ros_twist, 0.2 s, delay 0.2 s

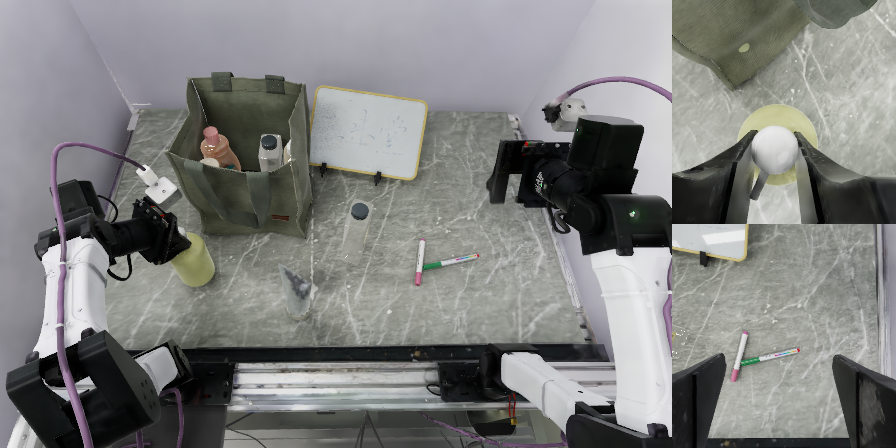R 280 -301 319, 82 2 -57, 2 -100 0, 88. L 255 311 156, 59 -55 -60, -67 -74 3, 30. Camera -126 34 852, 51 -4 -86, -1 -100 4

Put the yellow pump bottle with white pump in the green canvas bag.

right_twist: {linear: {x: 0.000, y: 0.000, z: 0.000}, angular: {x: 0.00, y: 0.00, z: 0.00}}
right_gripper: {position: 0.088}
left_twist: {linear: {x: 0.004, y: -0.001, z: 0.010}, angular: {x: -0.01, y: 0.00, z: -0.02}}
left_gripper: {position: 0.000}
